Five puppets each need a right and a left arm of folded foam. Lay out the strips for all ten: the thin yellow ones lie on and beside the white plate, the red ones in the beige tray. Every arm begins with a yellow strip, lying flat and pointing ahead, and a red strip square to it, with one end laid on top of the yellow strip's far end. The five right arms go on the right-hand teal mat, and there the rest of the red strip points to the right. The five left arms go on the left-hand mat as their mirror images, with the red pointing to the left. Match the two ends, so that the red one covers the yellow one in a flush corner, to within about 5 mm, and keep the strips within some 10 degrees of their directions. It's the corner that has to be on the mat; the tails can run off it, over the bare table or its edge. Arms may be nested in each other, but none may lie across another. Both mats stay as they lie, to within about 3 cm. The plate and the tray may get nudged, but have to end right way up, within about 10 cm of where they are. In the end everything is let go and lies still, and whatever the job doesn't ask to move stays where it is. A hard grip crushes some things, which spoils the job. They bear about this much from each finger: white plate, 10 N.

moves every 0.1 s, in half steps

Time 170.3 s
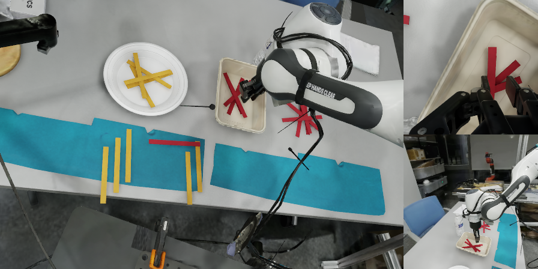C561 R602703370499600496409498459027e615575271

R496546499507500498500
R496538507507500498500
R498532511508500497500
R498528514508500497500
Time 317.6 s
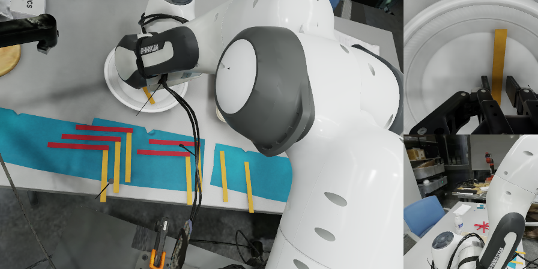C561 R530715376500600500412500453027e555568295

hold
hold
hold
R497500497500500500473
R497500497500500500473
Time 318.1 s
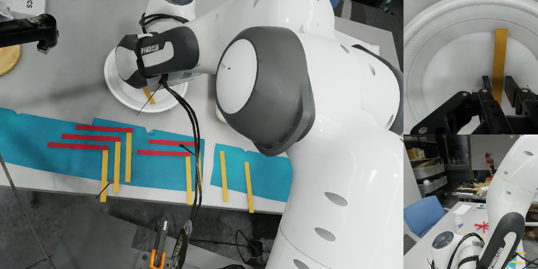C561 R530715376500600500412500453025e555568295

R497500497500500500476
R497500497500500500486
R497500497500500500489
R497500497500500500489
R498500496500500500489
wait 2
R500478497
R500456497
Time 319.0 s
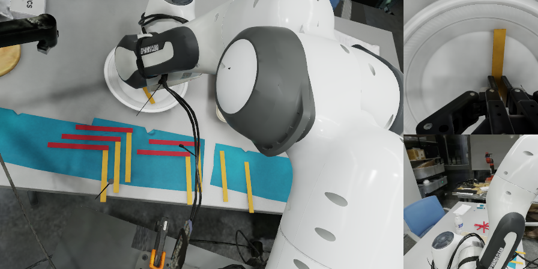C561 R529714376500600500412500453011e555567295

R508412494
R521372492
R548372478498504499490
R571386464494506498490
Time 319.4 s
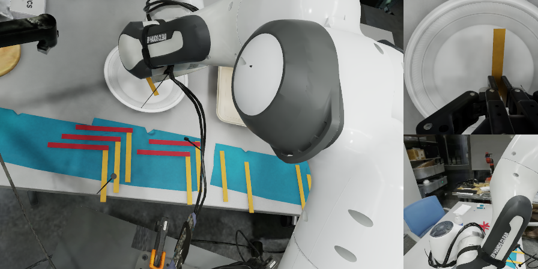C561 R531702377500600503412501453011e557560291

R565422459493504499490
R571454453493504499490
R575474451494506500490
R580482451494506500490
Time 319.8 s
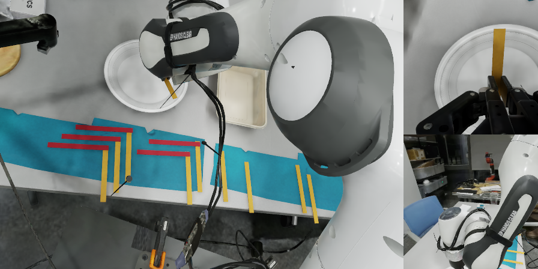C561 R542697372501600501410501455011e562553286

R588482454496508502490
R591480460499508502490
R591478463500508503490
R593478464502508501490
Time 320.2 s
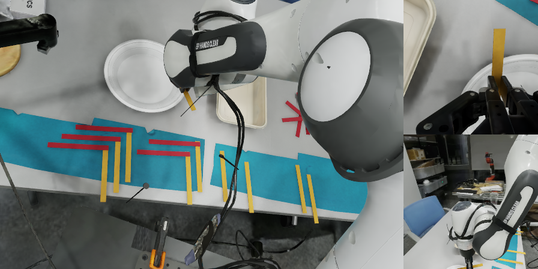C561 R556697366501600499409500459011e567550284

R593478464502508501490
R591480463502508501490
R591480463502508501490
R590480464502506501490
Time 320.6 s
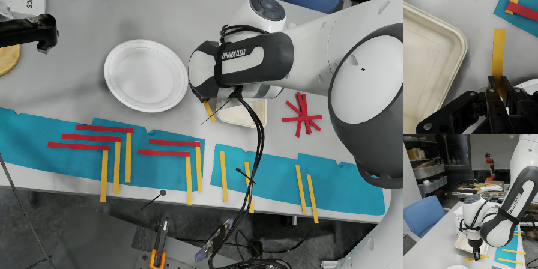C561 R569697361500600499407500462011e573548281

R591480466502506501490
R591480466502508501490
R593480467502508501490
R591480468502508501490
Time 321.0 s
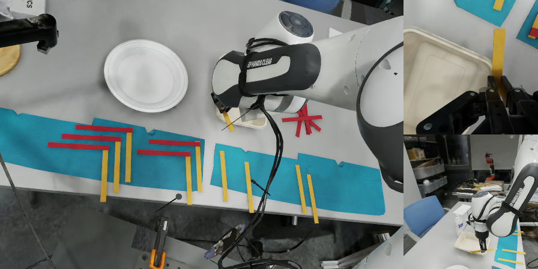C561 R583697355500600499406500465011e578546277

R591480468503508500490
R591480468503508500490
R590480467503508500490
R590480467502508501490
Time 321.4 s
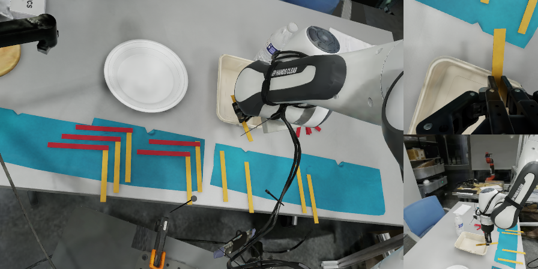C561 R596697350500600499405500469011e583545274

R591480468502508501490
R591482468502506501490
R593482470503506500490
R591482468503508500490
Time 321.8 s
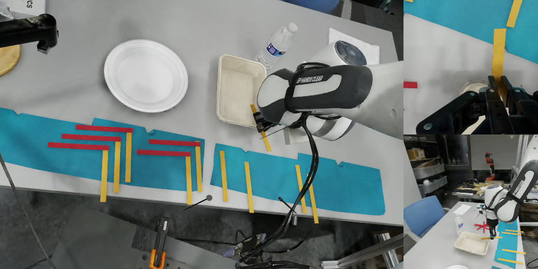C561 R610696345500600499404500472011e588545271

R591482468503508500490
R592482471502508501490
R592482471502508501490
R595482474502508501490
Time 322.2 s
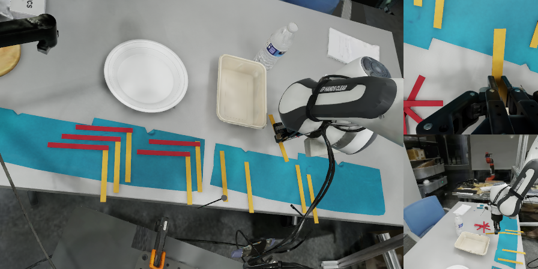C561 R621696340500600499403500475011e592545268

R596482475502506501490
R598484476500506500490
R598486476500508500490
R596490475499508502490
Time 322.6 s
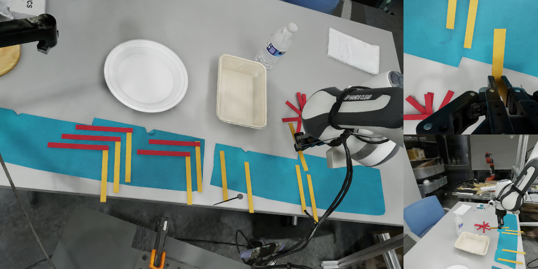C561 R636695334501600500402501479011e597545265

R595494477499508502490
R596496475497508503490
R596498475499508504490
R598498476499506504490
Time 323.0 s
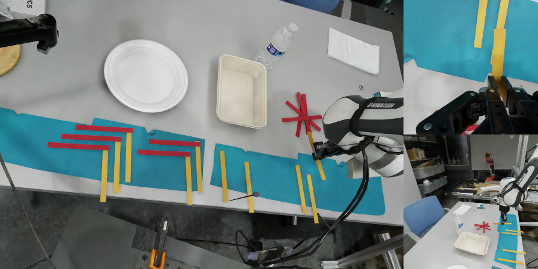C561 R649694329502600501402502482011e601546262

R598498476499506504490
R598498476499506504490
R598498476498508506490
R598498476498508506490
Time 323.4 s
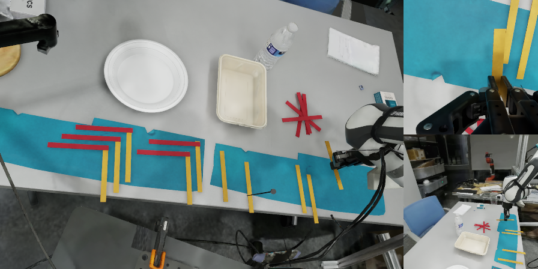C561 R663694324502600501401502486011e606549259

R599498478499508504490
R599498478499508504490
R599500478499506504490
R598502479499506504490
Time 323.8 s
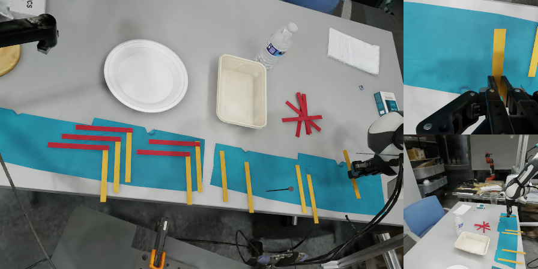C561 R676694319502600500401502489011e611552257

R598504479499506504490
R594520481499508504490
R591534481499508504490
R574554488500506506490
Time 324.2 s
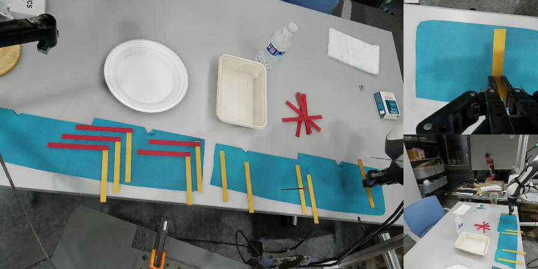C561 R689697314502600500400502493011e616558256

R559564493500504506490
R543558500
R532552506
R525542511
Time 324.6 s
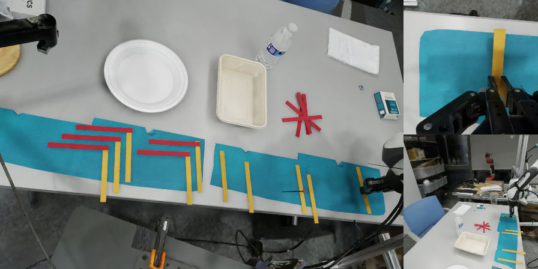C561 R693706312500600499400500494011e621566257

R522534511
R521526510
R519522509
R520514507
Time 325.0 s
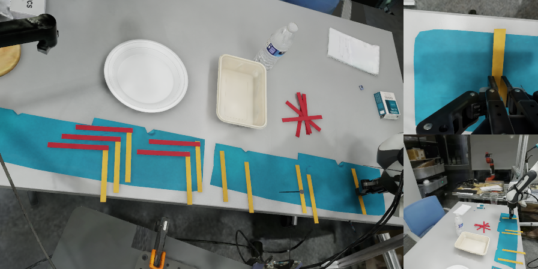C561 R693711312499600499400499494011e622570258

R520514507
R520514507
R518516507
R518514507
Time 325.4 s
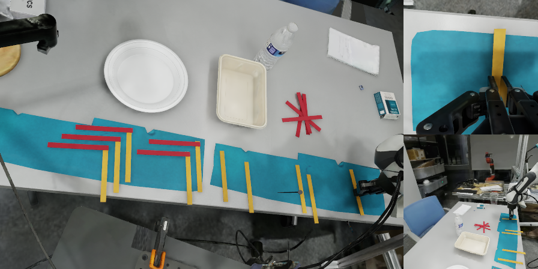C561 R693714312499600499400499494011e623572258

R518508507
R519504509
R519500509
R519498509
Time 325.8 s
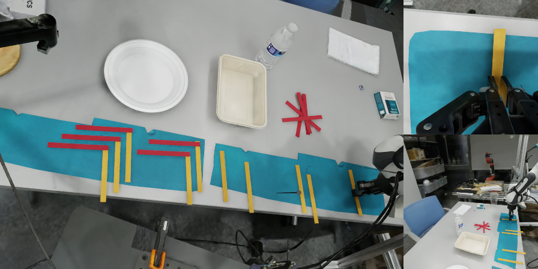C561 R694715312499600499400499494011e623573258

R518496507
R518496507
R516498506
R509500505
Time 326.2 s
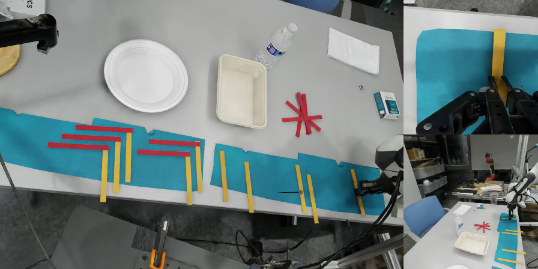C561 R696714313500600500400500494011e623574258

R503502503
hold
hold
hold
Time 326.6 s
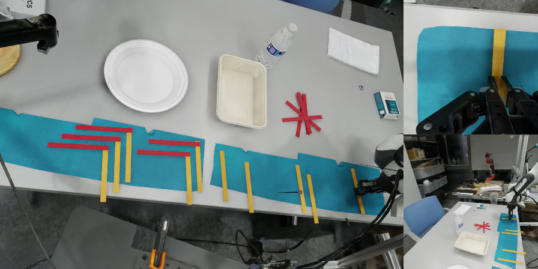C561 R696715314500600500400500494011e623574259

hold
R500498497
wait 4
R497498497499500502514
R497498497499500502510
